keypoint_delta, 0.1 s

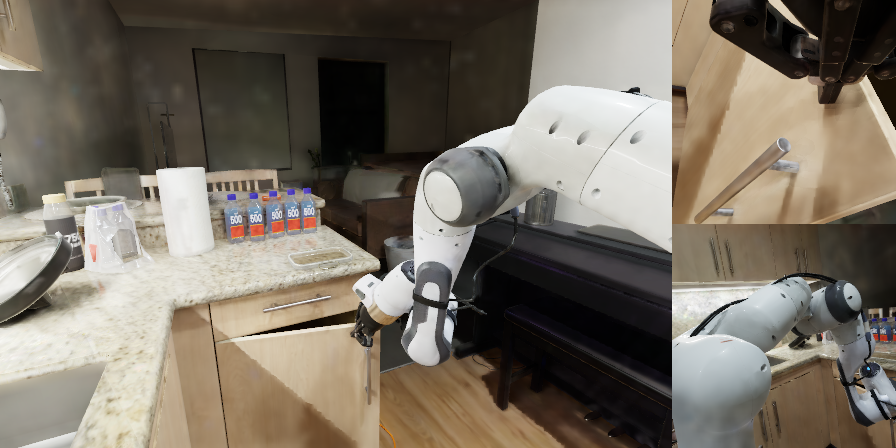R 39 537 827, -38 76 52, 0 -57 83, 0. Camera 356, -1 25 97, 100 3 0

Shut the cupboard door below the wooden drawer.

R485517533507492519503482522
